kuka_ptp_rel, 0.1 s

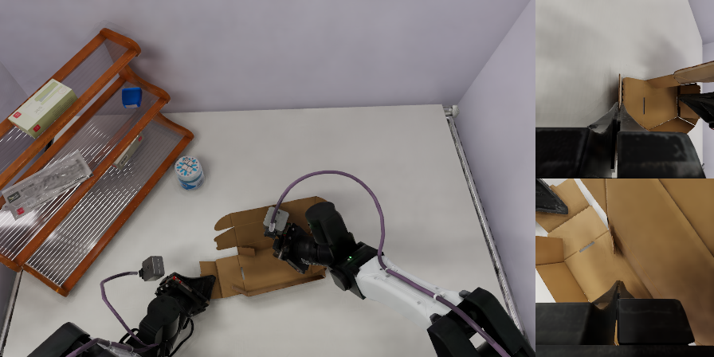R joints 31 101 50 7 -29 -23, 318 -28 53, 29 75 -60, 93 -38 -2, 0. L joints -34 97 7 65 -13 -59, 276 128 20, 86 -30 -41, 11 -67 74, 1. Camera 58 13 918, 46 -3 -89, -4 -100 1

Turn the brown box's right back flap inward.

R: PTP_REL {A1 0.05, A2 0.05, A3 0.03, A4 0.12, A5 0.15, A6 0.19}
L: GRIP(0.0)
